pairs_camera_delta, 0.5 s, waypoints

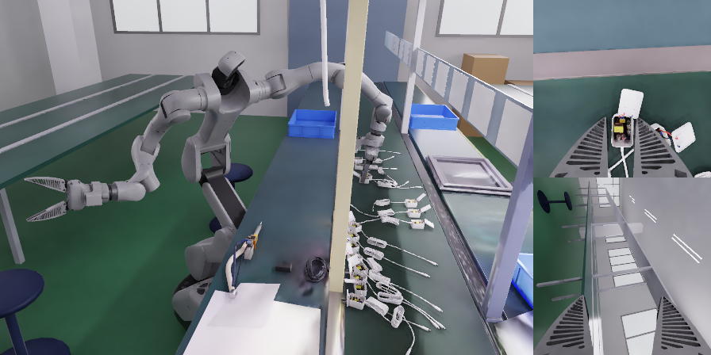R -754 71 1264, -78 7 -62, 6 -98 -18, 119. L 496 1 2047, -16 89 42, 22 -38 90, 44. Base. Head 32 44. Camera 822, 0 -92 -39

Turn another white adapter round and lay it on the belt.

R: position x=+0 y=+0 z=+0 | L: position x=+1 y=+1 z=+0 rotation rx=+0.0 ry=+0.2 rz=-0.1 grip=-6 | head pan=-0.1 tilt=-0.2
